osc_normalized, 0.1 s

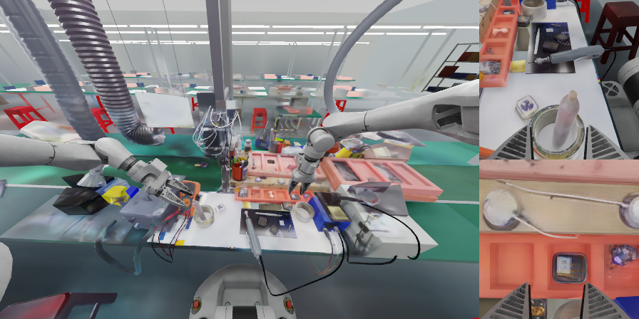R 518 -282 80, 6 -1 -100, -5 -100 0, 53. L 416 253 156, -12 -72 -68, -99 13 3, 54. Base. Camera 51 25 655, 80 -1 -61, 0 -100 1

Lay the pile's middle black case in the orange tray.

[-0.010, 0.004, -0.001, 0.000, 0.000, 0.000, 0.11, 0.000, 0.000, 0.000, 0.000, 0.000, 0.000, 0.08, 0.000, 0.000, 0.000]
